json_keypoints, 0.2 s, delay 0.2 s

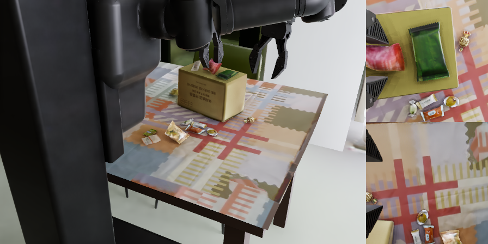R 397 -300 217, -25 10 -96, 14 99 7, 63. L 493 -68 181, -18 -11 -98, -92 38 13, 47. Camera -726 -599 656, 77 41 -48, 47 -88 0
{"right": {"points": [427.5, -311.7, 332.8, 391.7, -341.0, 214.5, 403.1, -258.5, 220.0]}, "left": {"points": [515.2, -55.1, 297.7, 462.3, -55.7, 184.9, 523.7, -81.2, 176.2]}}

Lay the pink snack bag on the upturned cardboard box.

{"right": {"points": [427.5, -311.8, 332.9, 391.6, -341.3, 214.6, 403.1, -258.3, 220.2]}, "left": {"points": [516.8, -52.9, 317.0, 463.9, -53.4, 204.1, 526.0, -79.0, 195.5]}}
